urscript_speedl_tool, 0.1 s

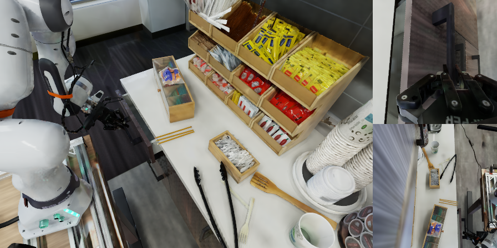R -306 820 639, 74 67 -12, -65 64 -41, 17. Camera 708, 0 78 63, 100 0 0

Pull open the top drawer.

speedl(in_tool([0.042, 0.148, -0.079, -0.37, 0.04, -0.21]), a=5)
rq_move(254)
